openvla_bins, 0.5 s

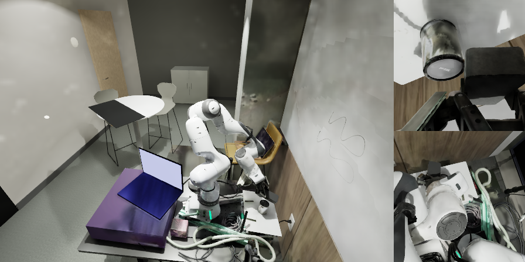R 437 395 1162, 54 79 29, 50 -58 64, 47. Camera 1091, 0 -86 -51

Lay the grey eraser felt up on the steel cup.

117 134 122 105 133 126 19
